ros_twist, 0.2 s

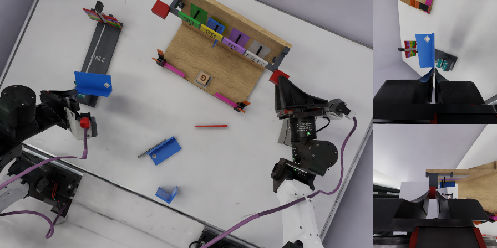R 492 -205 212, 88 47 0, 0 1 -100, 18. L 269 265 157, 63 -29 -72, -78 -26 -57, 5. Camera 288 -41 865, 3 1 -100, 39 -92 0

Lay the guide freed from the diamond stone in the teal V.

right_twist: {linear: {x: 0.000, y: 0.000, z: 0.000}, angular: {x: 0.00, y: 0.00, z: 0.00}}
right_gripper: {position: 0.018}
left_twist: {linear: {x: -0.028, y: 0.156, z: 0.021}, angular: {x: 0.10, y: -0.32, z: -0.11}}
left_gripper: {position: 0.000}
